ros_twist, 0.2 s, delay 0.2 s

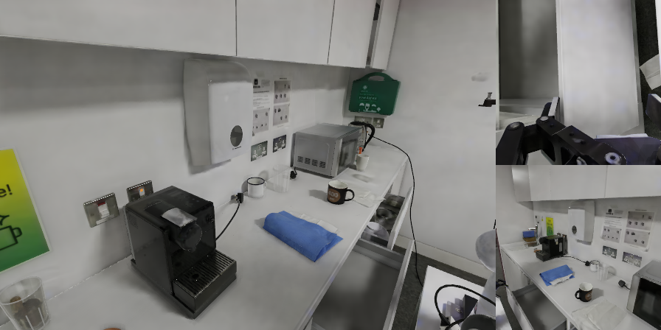R 199 228 -99, 62 -38 -69, -74 1 -67, 88. Camera 230 783 594, 60 -72 -35, -76 -64 0

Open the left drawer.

twist: {linear: {x: -0.055, y: -0.003, z: 0.003}, angular: {x: -0.05, y: 0.05, z: -0.02}}
gripper: {position: 0.088}
